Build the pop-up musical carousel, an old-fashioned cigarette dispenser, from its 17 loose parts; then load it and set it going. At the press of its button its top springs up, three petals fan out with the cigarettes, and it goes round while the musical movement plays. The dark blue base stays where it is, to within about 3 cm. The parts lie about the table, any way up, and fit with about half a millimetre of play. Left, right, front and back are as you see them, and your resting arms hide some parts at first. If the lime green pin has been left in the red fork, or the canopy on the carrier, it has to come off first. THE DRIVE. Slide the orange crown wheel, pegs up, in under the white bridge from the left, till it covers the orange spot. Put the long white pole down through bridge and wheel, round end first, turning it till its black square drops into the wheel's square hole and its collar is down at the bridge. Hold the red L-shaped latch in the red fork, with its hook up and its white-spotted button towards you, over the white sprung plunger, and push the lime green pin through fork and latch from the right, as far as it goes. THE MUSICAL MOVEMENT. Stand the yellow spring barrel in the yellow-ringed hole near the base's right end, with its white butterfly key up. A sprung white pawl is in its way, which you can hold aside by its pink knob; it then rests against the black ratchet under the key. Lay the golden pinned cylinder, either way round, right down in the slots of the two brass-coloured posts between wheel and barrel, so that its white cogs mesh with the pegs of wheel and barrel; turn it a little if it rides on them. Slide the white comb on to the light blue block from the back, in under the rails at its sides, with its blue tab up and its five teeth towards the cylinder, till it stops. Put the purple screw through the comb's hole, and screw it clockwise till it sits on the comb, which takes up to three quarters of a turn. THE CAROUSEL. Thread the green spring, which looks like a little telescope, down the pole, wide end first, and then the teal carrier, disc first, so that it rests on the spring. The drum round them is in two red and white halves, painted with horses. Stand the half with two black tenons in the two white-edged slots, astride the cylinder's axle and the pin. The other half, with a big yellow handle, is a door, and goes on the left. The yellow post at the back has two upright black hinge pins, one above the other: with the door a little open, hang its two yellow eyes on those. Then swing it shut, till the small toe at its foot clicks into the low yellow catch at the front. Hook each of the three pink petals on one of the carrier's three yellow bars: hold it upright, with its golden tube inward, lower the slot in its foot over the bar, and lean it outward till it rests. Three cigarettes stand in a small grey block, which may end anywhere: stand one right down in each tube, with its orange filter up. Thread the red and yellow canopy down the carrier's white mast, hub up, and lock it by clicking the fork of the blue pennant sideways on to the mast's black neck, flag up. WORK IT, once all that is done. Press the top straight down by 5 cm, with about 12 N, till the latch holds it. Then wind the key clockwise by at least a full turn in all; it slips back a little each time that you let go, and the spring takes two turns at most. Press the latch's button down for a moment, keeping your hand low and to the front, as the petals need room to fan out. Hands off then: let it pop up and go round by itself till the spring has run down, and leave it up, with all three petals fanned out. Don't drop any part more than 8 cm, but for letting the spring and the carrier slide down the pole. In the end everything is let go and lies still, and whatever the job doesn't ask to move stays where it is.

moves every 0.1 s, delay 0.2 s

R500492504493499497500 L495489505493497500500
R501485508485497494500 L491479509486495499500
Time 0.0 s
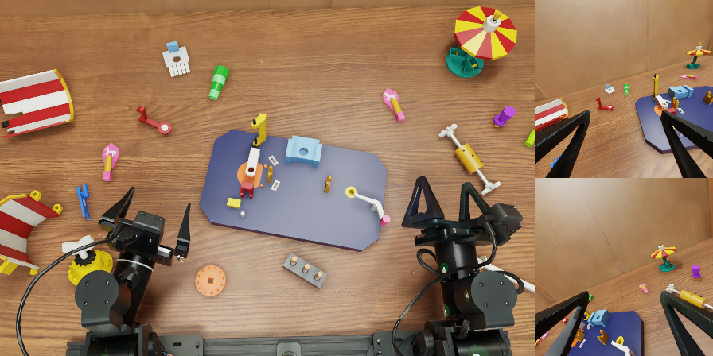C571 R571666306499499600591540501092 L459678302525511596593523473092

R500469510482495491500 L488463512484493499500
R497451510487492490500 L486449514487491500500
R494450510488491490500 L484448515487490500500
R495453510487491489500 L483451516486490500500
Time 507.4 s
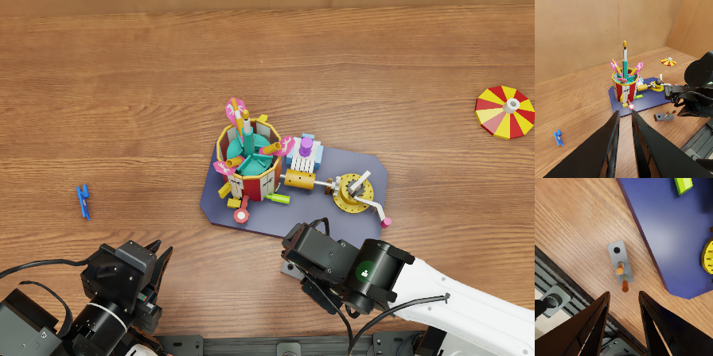C571 R526701273489598513562496578038 L467651276545540580586506449016

R498507503
R498507504
R499506504
R499503503
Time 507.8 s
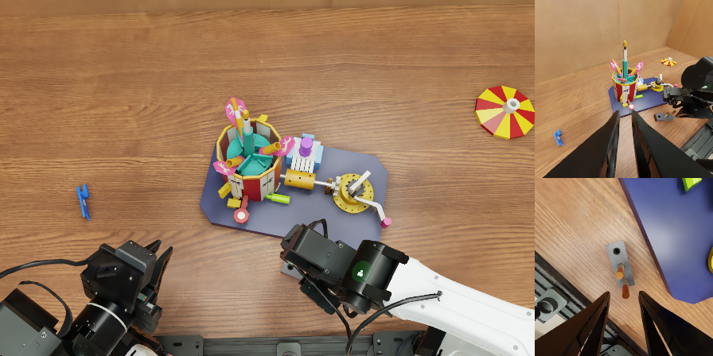C571 R525703273489598513562496579038 L467651276545540580586506449016

R499501503
R499500503
R499500503
R499500503
R499500503
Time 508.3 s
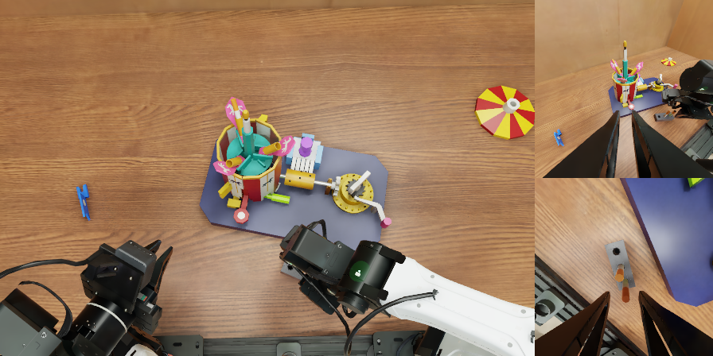C571 R525704273489598513562496579038 L467651276545540580586506449016

R500500502
hold
hold
hold
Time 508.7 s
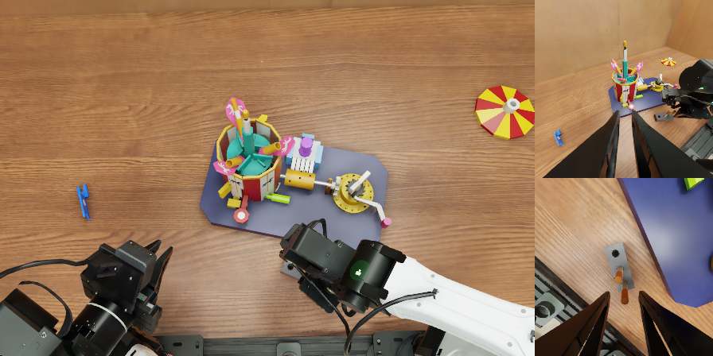C571 R525704274488598514562496578038 L467651276545540580586506449016

hold
R500500501499500501462
R500500501499500501462
R500500500500499501486
R500500499500499500492
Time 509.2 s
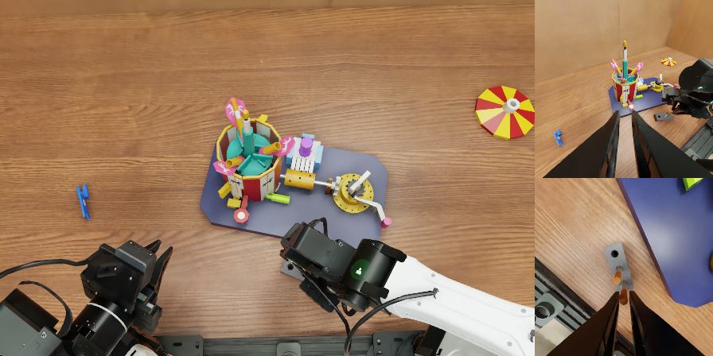C571 R525704274488598513563497578008 L467651276545540580586506449016

R500500499500499500492
R500500499500499500492
R500493499 L502503503499501496500
R500493499 L503503504498500496500
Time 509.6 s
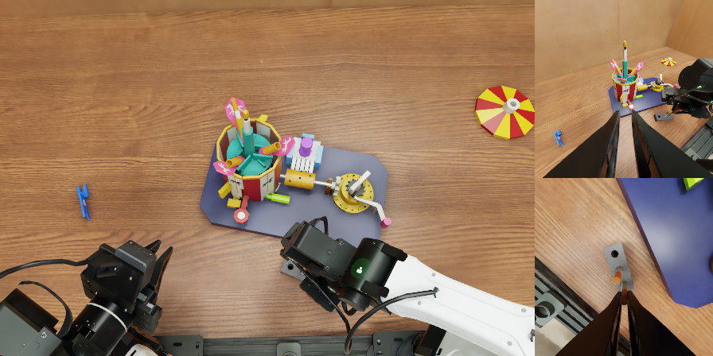C571 R525704274488598513562497578008 L467651276545540580586506449016

R499493500 L505505504497499495500
R498487501 L511514505490496488500
R498480501 L511526512480490479500
R494474503502500503492 L503536523471480473500
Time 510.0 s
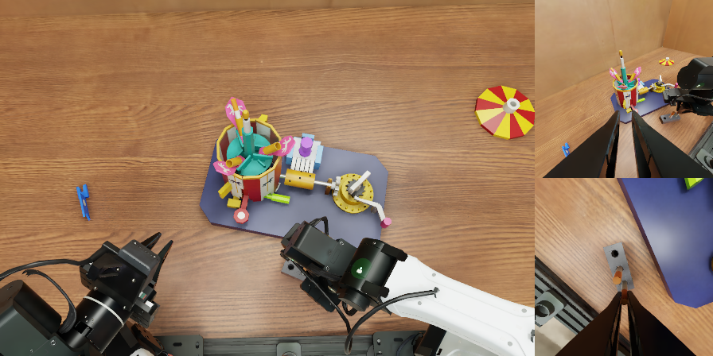C571 R526704274489599512562497579008 L471648277554534577576520438016

R490461506503500505492 L493538533470473475500
R490451507503500505492 L490534534474474480500
R489452507503501506492 L493529528480481485500
R487452511504499507492 L501527524482487486500
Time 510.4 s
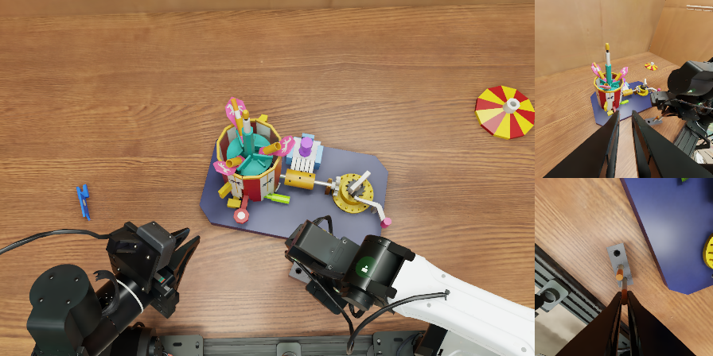C571 R528697272493599510562497579008 L476654283558538572581487442016

R490452513504499507492 L506526523484491486500
R490458514504498507492 L506524518486493488500
R490461521506495510492 L506525516486493489500
R491462528507493512492 L509522515488494489500
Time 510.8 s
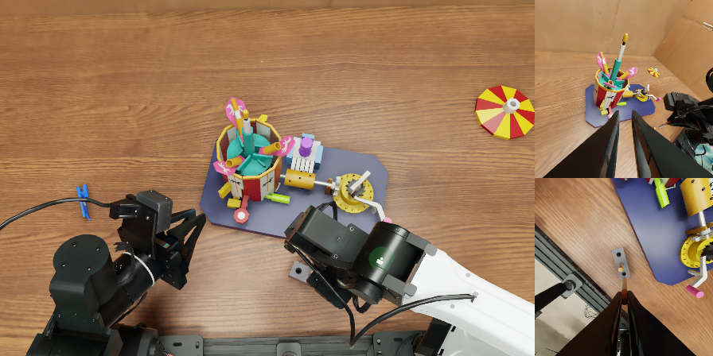C571 R526684275489599512561498579008 L478659291558541570581467452016

R491460532507491514492 L510524516488495488500
R490459533508488515492 L509527517486494488500
R489461534508486515492 L510526517485495488500
R488465531508486514492 L511524514486496488500
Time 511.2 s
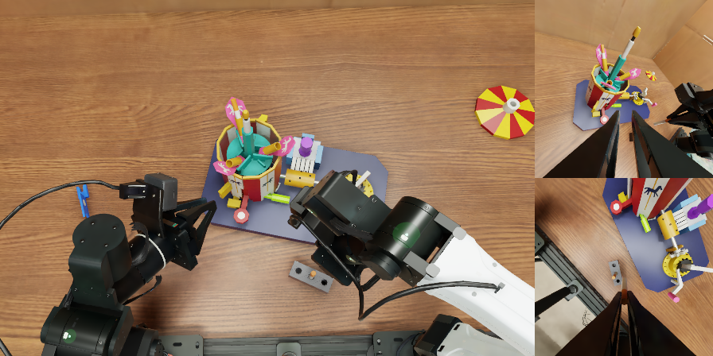C571 R526675285478596516559500581008 L481663297561540569578454458016

R487467533508485514492 L512524513486497488500
R487468534508485515492 L513524512485497487500
R487469532508486514492 L513523510486497488500
R487468532508485514492 L509519503489498492500
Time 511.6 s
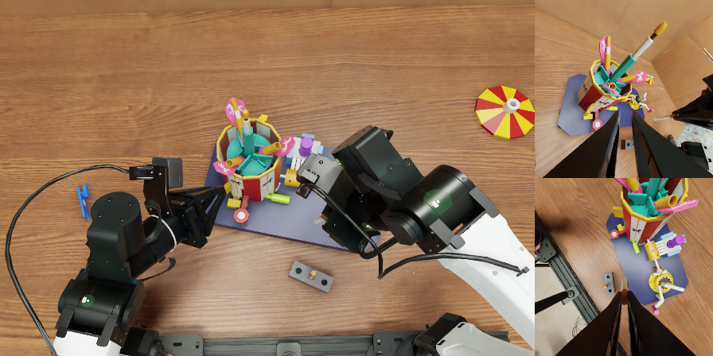C571 R525667296464591520550502586008 L485667303564541566573440467016

R486467534508485515492 L505514498493498496500
R487469532508486515492 L502508497497499498500
R486469532508486515492 L502507497
R486468532508485516492 L501507497
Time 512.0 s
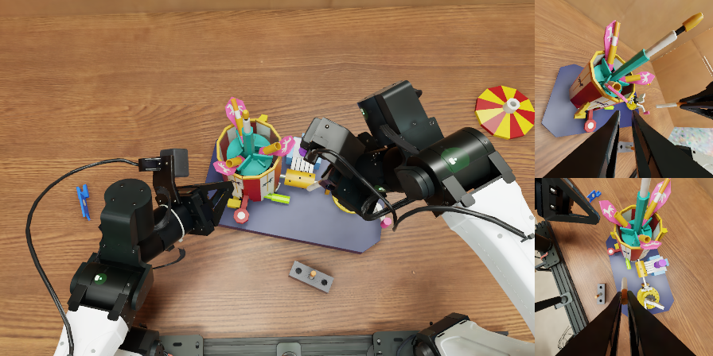C571 R524660307451585520541502591008 L487671305565543562569433474016

R488472528508487514492 L501507497
R488476522507489512492 L500506498
R488477520507490511492 L499503499
R488484519506492510492
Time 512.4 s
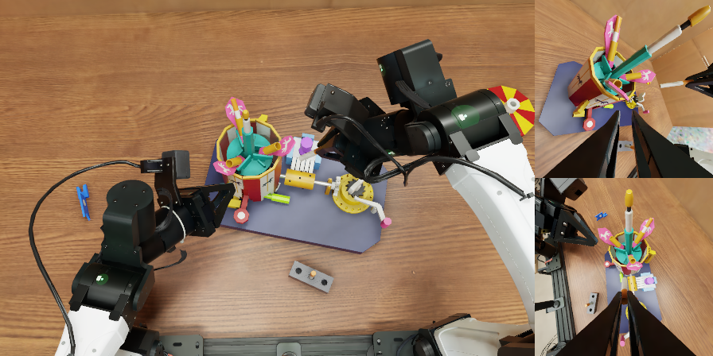C571 R522655316439577518531501595008 L487672304566543561568432475016

R489493516505494508492
R490500509503496506492
R491503505501497504492
R493508501499498503492
